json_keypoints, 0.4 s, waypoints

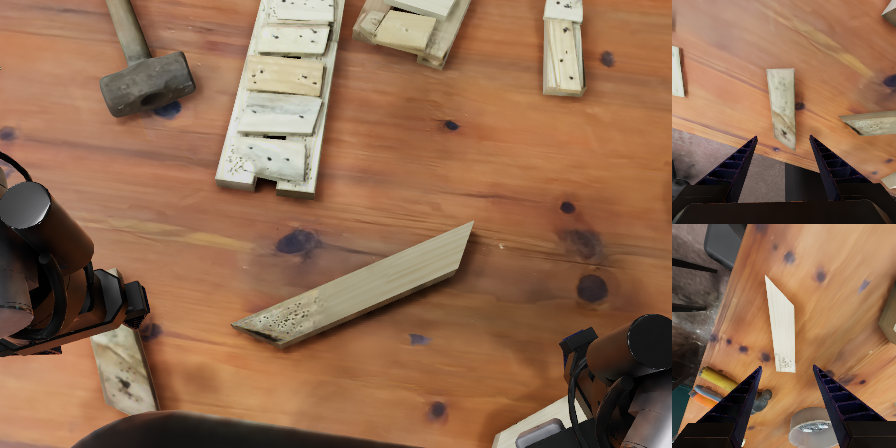R 235 -280 102, 0 0 -100, 83 55 0, 75. L 241 237 103, 0 0 -100, 43 -90 0, 80. Camera 141 -32 863, 32 4 -95, 13 -99 0
{"right": {"points": [235.0, -280.7, 222.2, 195.5, -306.7, 102.1, 274.8, -254.0, 102.3]}, "left": {"points": [241.4, 236.7, 222.7, 262.6, 192.0, 102.5, 220.0, 282.5, 102.9]}}

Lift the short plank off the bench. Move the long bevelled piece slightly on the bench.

{"right": {"points": [237.9, -291.9, 149.2, 198.6, -319.1, 29.4, 276.1, -264.3, 29.1]}, "left": {"points": [240.1, 236.1, 149.3, 262.9, 192.1, 29.2, 217.4, 281.0, 29.5]}}
